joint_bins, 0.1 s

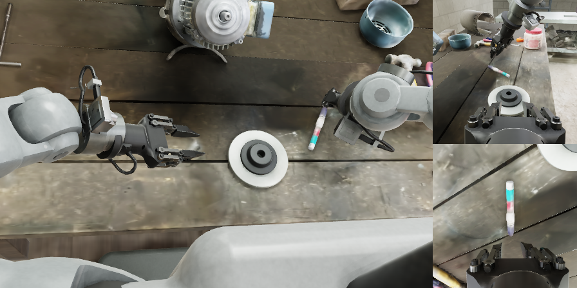R joints 49 33 -106 123 -33 -20 -68, 462 -286 82, 46 -26 -85, 49 87 0, 35. L joints 122 20 -58 -123 -62 -7 22, 327 65 160, 15 -87 -47, -98 -18 1, 39. Camera 0 201 850, 42 -22 -88, -9 -98 20

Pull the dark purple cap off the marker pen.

129 128 128 129 128 129 127 102 128 128 128 128 128 128 128 115
